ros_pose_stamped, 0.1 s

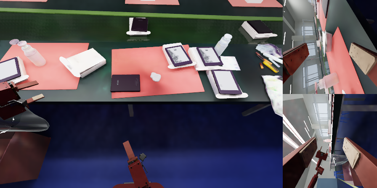R 468 39 15, 91 41 0, 0 0 -100, 48. L 697 436 88, 68 -65 -34, -25 23 -94, 74. Base. Head 0 60. Camera 402 -2 560, 50 -4 -87, -3 -100 3
right_pose: {position: {x: 0.4678, y: 0.0390, z: 0.0148}, orientation: {x: -0.593, y: 0.384, z: -0.384, w: 0.594}}
right_gripper: {position: 0.0478}
left_pose: {position: {x: 0.6971, y: 0.4358, z: 0.0879}, orientation: {x: -0.324, y: 0.751, z: -0.531, w: 0.222}}
left_gripper: {position: 0.0740}
base: {forward: 0.0000, left: 0.0000, turn_left: 0.000}
head: {pan: 0.000, tilt: 1.048}

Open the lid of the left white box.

right_gripper: {position: 0.0457}
left_pose: {position: {x: 0.6973, y: 0.4360, z: 0.0878}, orientation: {x: -0.324, y: 0.751, z: -0.531, w: 0.221}}
base: {forward: 0.0096, left: -0.0018, turn_left: 0.000}
